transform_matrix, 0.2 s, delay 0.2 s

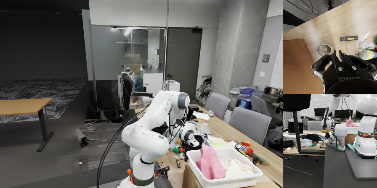R 469 319 118, -8 -4 -100, 40 91 -7, 16. Camera -202 -659 1029, 26 92 -28, 96 -27 0
matrix: -0.912 0.403 -0.079 0.469 0.407 0.913 -0.041 0.319 0.055 -0.069 -0.996 0.118; gripper: 0.016

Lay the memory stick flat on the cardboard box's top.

matrix: -0.536 0.843 -0.043 0.487 0.844 0.536 -0.025 0.444 0.002 -0.049 -0.999 0.111; gripper: 0.017
